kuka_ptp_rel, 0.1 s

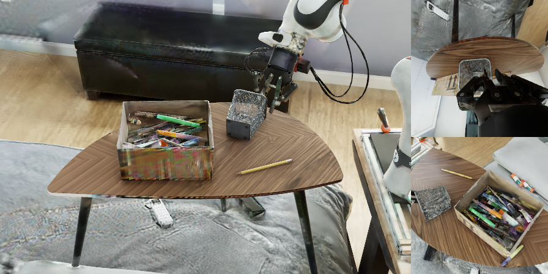R joints 35 -34 -66 -151 22 136 -106, 423 -85 52, 34 61 -71, -89 46 -2, 31. Camera 600 1157 960, 0 -77 -63, -100 0 1

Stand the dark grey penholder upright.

PTP_REL {A1 0.78, A2 0.23, A3 -0.43, A4 -0.08, A5 0.37, A6 0.55, A7 -0.21}
GRIP(30.9)
